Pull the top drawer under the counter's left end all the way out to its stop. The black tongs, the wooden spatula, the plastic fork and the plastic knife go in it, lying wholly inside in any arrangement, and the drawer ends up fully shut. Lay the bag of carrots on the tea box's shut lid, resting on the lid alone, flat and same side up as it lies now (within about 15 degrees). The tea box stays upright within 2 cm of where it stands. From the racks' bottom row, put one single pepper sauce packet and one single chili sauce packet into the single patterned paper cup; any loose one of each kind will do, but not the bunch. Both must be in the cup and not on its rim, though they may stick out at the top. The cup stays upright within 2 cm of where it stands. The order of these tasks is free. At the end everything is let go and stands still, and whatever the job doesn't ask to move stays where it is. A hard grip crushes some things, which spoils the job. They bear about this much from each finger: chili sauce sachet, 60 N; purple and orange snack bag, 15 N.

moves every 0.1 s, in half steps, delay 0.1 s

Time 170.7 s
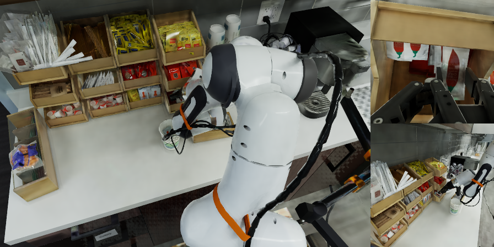C553 R498706449470572563410500457034e540585346

R482492519511498506500
R484490515510498505500
R485492511508498503500
R486492508507498502500
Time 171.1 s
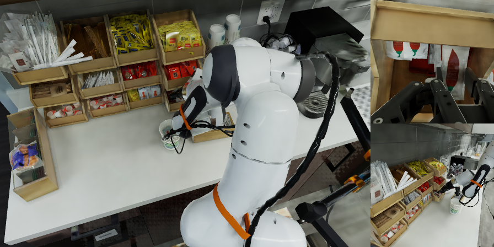C553 R497706451469569565410499457034e540587348

R486492505506498500500
R487490504506498500500
R487490504506498500500e501502501
R489492502
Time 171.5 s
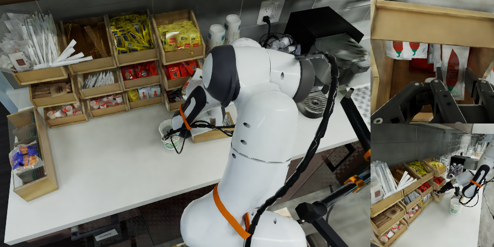C553 R497706452468568566410499457034e540588348

R492494500
R496498498
hold
R504504496
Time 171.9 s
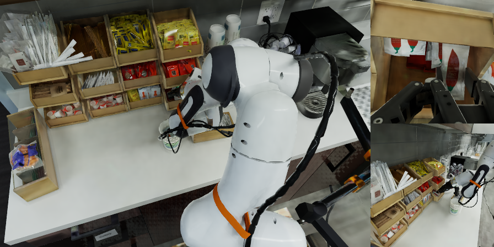C553 R495705452468567567410500457034e540588348

R504504496
R504502496
R504502496
R502500496
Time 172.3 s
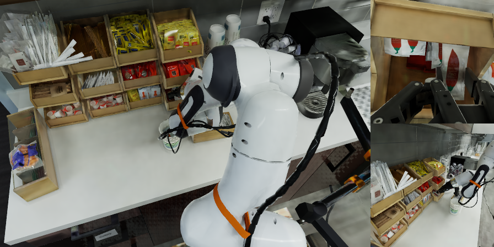C553 R495705452468567567410500456034e540588348

R502500496
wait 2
R500496497501498501500
R499492499
R497488500504498502500
R496486501506498503500
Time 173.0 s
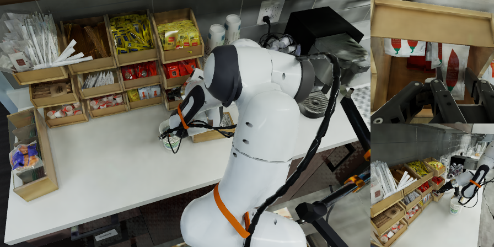C553 R496705452467567567410500457034e541588348

R496488501506498503500
R496490501
R497494500
R497496500
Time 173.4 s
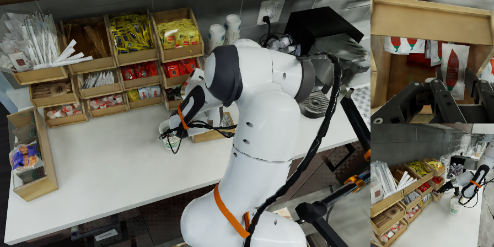C553 R495704452467565568410500457034e541588348

R497496500
R497496500
hold
hold
hold
